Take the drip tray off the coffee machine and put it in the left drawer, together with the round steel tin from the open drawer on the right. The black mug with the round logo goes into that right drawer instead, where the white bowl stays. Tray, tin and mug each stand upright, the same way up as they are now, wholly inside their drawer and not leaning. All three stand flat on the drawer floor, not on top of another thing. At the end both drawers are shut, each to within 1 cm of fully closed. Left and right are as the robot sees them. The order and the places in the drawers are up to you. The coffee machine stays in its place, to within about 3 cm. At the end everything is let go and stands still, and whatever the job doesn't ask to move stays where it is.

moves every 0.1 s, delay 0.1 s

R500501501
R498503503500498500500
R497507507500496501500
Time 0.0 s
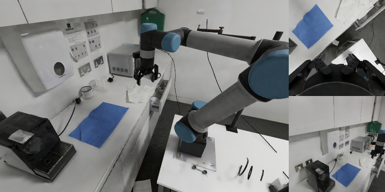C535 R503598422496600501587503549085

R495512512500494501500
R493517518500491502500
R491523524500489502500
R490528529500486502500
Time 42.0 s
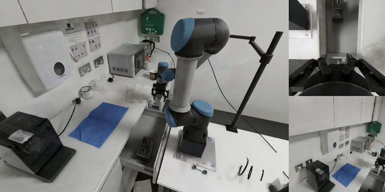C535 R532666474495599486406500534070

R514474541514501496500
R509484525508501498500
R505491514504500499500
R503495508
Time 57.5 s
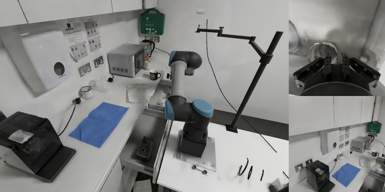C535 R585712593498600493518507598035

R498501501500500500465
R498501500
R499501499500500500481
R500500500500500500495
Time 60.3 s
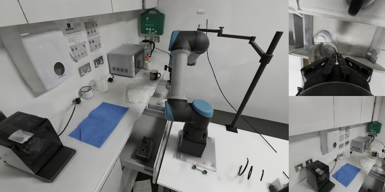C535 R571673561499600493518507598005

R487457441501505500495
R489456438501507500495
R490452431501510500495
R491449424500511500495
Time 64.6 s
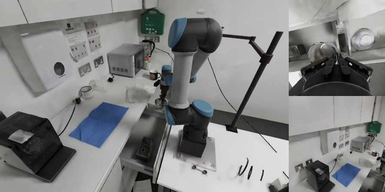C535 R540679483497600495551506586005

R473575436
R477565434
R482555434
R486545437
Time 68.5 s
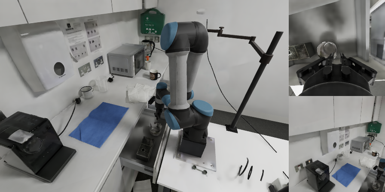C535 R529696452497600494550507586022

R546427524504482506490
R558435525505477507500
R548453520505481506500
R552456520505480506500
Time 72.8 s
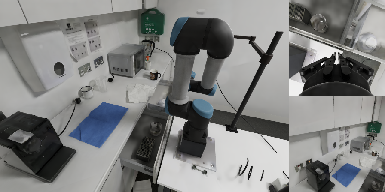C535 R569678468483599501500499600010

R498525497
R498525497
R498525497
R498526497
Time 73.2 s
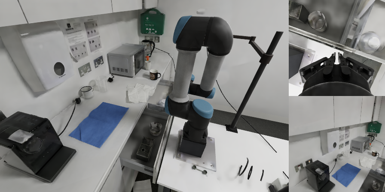C535 R569683468483599501500499600010

R498526497
R498526497
R498524497
R492519499499500502500
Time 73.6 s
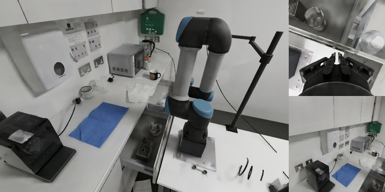C535 R569690468483599501500499600010

R486513501499501504500
R481508503499501506500
R478505505500502507500
R476503507500502507500
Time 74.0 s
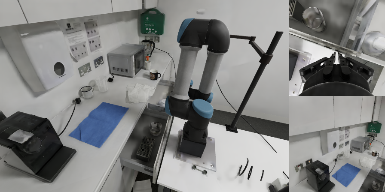C535 R566693469480598501501500600010

R475502507500502507500
R475502507500502508500
R477502506500502507500
R477502506500502507500
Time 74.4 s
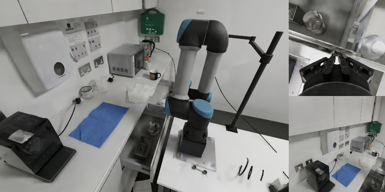C535 R561694471475597502503499600010

R476502506500502507500
R476502507500501507500
R475502507500501508500
R475501507500501508500
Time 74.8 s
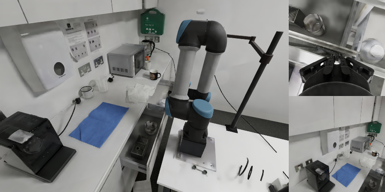C535 R556694472470595502505499600010

R475501508500502508500
R475501508500502508500
R477501507500502507500
R476501507501502507500
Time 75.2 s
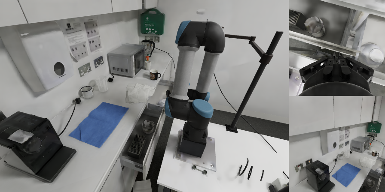C535 R550694474464593503506499600010

R476501507501502507500
R476501507501502507500
R475501508501502508500
R475502508500502508500
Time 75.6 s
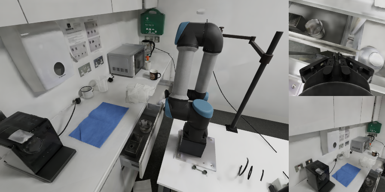C535 R544694476459591505508499600010

R475502508500502508500
R475502508500502508500
R477501507500501507500
R477501507500501507500
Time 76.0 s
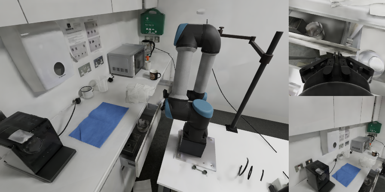C535 R539695479453588506510499599010

R477501507501501507500
R476501507501502507500
R475501508501502507500
R475501508501502508500
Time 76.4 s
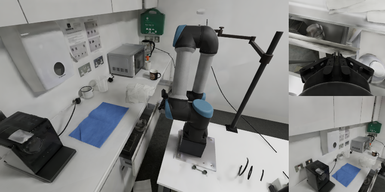C535 R533695481448585507511499599010

R475501508500502508500
R475501508500502508500
R477501507500502507500
R477501507500502507500
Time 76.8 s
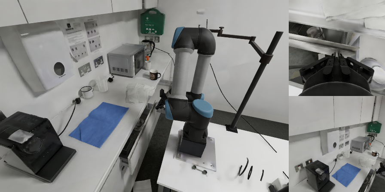C535 R528695483443582508513499599010

R477501507501502507500
R476501507501502507500
R475501508501502508500
R475501508501502508500
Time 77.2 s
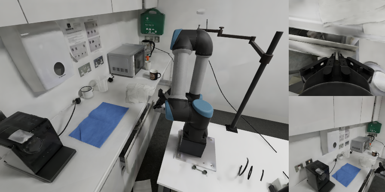C535 R523695485439579510515499599010

R475501508501501508500
R475501508500501508500
R477501507500501507500
R480501506500501505500
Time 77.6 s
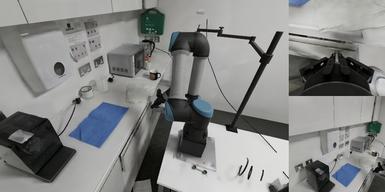C535 R518695486435575511517500599010

R483501505500501503500
R487501504
R489500503
R492500502
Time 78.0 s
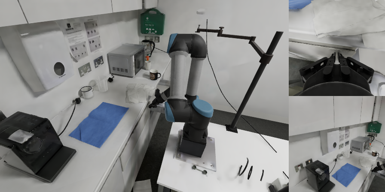C535 R513695488432572512518500598010

R495500501
R497501500
R498501500
R516487494
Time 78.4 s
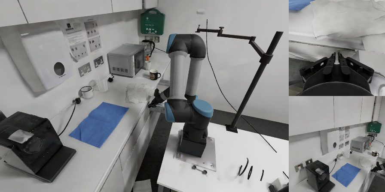C535 R511695489432572512518500598010

R533473488
R543459500500501498522
R547449513499502495522
R541445533498504492522
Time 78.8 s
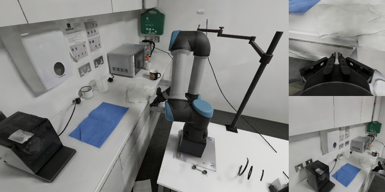C535 R517690488432573512518500598010

R534444549497505489521
R528444561497506487507
R525444568497506486500
R518456553498505489500
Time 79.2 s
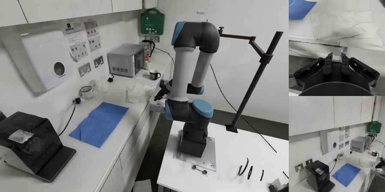C535 R526677498439578513522501598032

R517456555497505489500
R516455557497505489500
R517452563497506488500
R519449568497506487500
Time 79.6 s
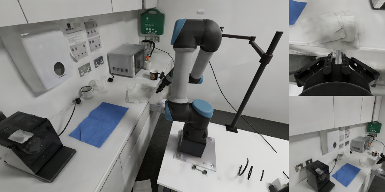C535 R531667512447584513526501597032

R517446572497507486500
R513458555498505489500
R511457556498505489500
R506457558496506487500
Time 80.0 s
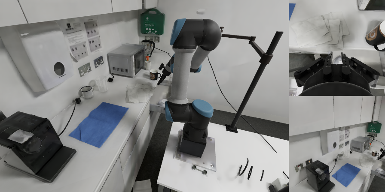C535 R535655528457589513531501595032

R503454564494507484500
R495452569492509481500
R489451572491510479500
R483450573491510478500
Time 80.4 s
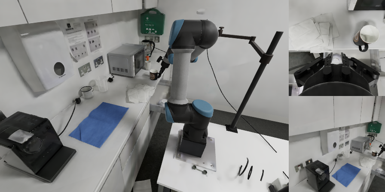C535 R536644543469594512537501593032

R479450573490511478500
R477451573490511477500
R476451573490511477500
R481463555492508483500
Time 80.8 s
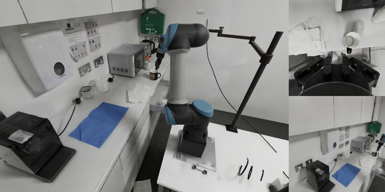C535 R532632561487599505545501589032

R487476537495505488500
R493487520497503493500
R497495509498501496500
R499500504
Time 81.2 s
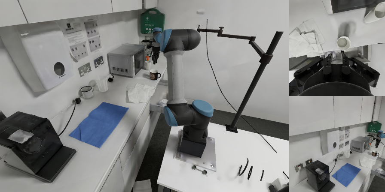C535 R529624572499600501550500587032

R500502501
R500502500
R500502499
hold
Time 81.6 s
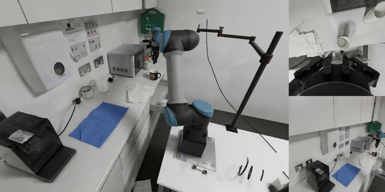C535 R529624573500600500550500587032

hold
hold
hold
hold
hold
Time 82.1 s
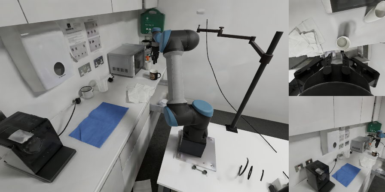C535 R529625573500600499550500587032

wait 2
R500498500
R500498501
R499504501
R498510502500498500500
R497516502500497500500
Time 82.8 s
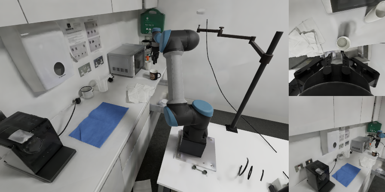C535 R528625573500600500550500587032

R496521502500496500500
R495525502500495500500
R495528502500495500500
R494529502499495500500
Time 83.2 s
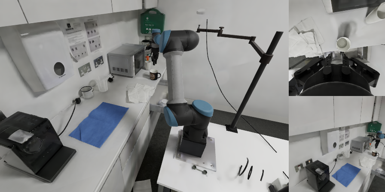C535 R528628574500600500547500588032

R494528502499495500500
R494528501499495500500
R494529501499495500500
R494529501499495500500
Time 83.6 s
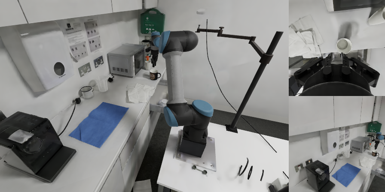C535 R527633574500600501544499590032

R494530502499495500500
R494530502499495500500
R494531502499495500500
R494531501499495500500
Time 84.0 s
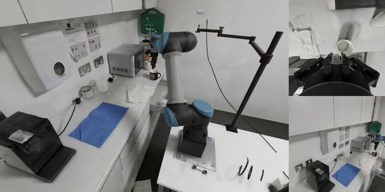C535 R526638575500600501541499591032

R495529501499495500500
R495529501499496500500
R496529500499497500500
R497530500
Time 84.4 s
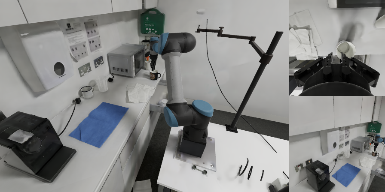C535 R525645575500600501537500593032

R498531500
R498531499
R498531499
R498531499
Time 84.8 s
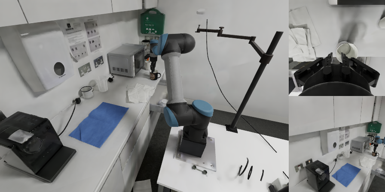C535 R524650575500600501536500593032

R498529499499499500500
R498523499
R498518499
R499513499499499499468
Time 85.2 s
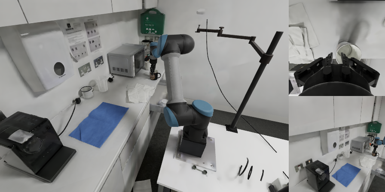C535 R524656576500600501535500594032

R499510499499499499468
R499507499499499499468
R499504499
R500501499500500500484
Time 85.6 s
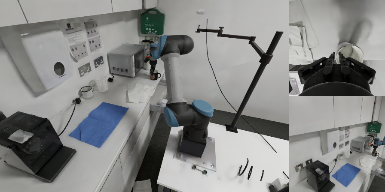C535 R524658575500600500534500594011

R500500500500500500495
R500500500500500500494
R500500499500500500494
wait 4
R500499499
R500498499
R502474498
R503451498
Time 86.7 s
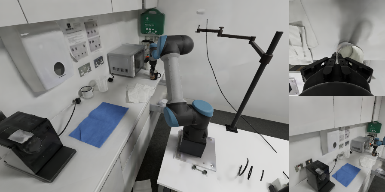C535 R524658575500600500534500594006

R520436492499495500494
R537426488500489501494
R536439490501490501494
R548442486501486501494
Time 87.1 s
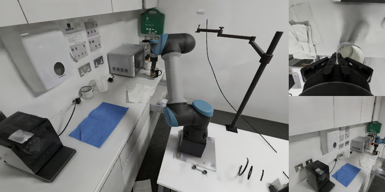C535 R527648573500600499530501595006

R557445482501483500494
R567443478501480500494
R556453482501484500494
R560452480501482500494
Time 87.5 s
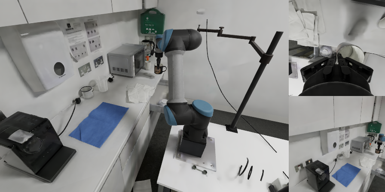C535 R539637569500600498517501599006

R563451479501482500494
R570447477501479500494
R557455481502484500494
R560453480502482500494
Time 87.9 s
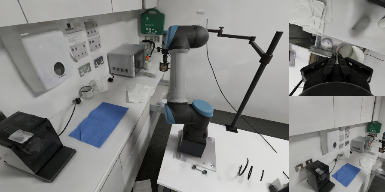C535 R551628565500600498503502600006

R563451478502482500494
R551460482501485500494
R537468487501490500494
R523478492501494500494
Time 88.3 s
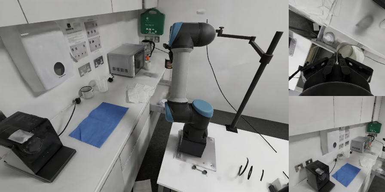C535 R566618560500600499486501599006

R513485495
R507488497
R505490498
R503491498
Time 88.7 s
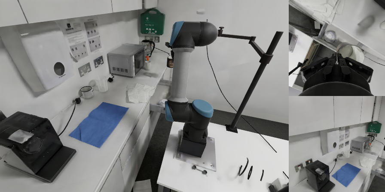C535 R570615558500600499482501598006

R502494499
R500496500
hold
hold
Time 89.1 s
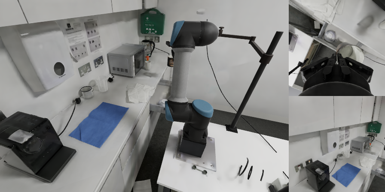C535 R571613558500600500482500598006

R499502501
R499502501
R499502501
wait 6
R500508502
R500528509
R501558517
R501594523
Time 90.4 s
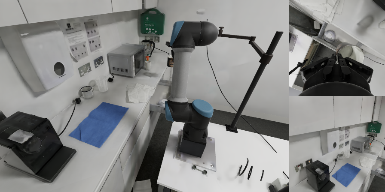C535 R571614558500600500483500599006

R500628525
R500609519
R498627514
R497641505
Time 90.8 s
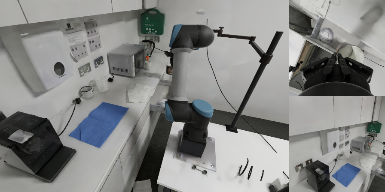C535 R571637564500600500483500598006

R497614501
R496626493
R495628484
R496601485
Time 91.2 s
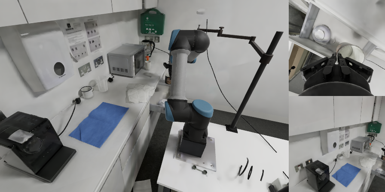C535 R570670566500600500483500598006

R495600479
R495588477
R496571479
R497550483
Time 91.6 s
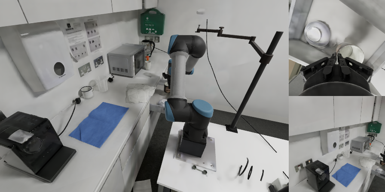C535 R569694562500600500483500598006

R498531488
R499517493
R499508496
R500504497
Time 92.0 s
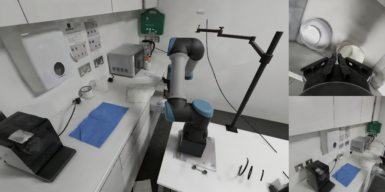C535 R569704559500600500483500598006

R500502498
hold
hold
hold
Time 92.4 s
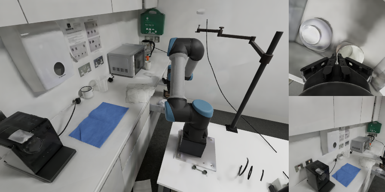C535 R568705559500600500483500598006

hold
R500502500
R500506500
R500506500500500500516
R500505501500500500516
R500503501500500500516
R500502501500500500516
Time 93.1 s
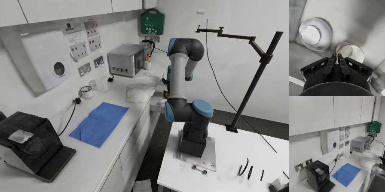C535 R568706558500600500483500598011

R500501501500500500505
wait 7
R501478500
R502457499
R512449496500507502489
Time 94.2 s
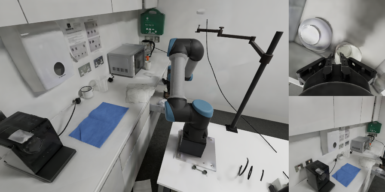C535 R568706559500600500483500598022

R523446492501514504489
R534451488501520506489
R542457485501525507490
R546460484501527508500
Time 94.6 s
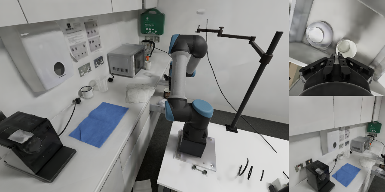C535 R572694557498600500492500600011

R549462483501529508500
R550463482501529509500
R550463482501530509500
R550464482501530509500
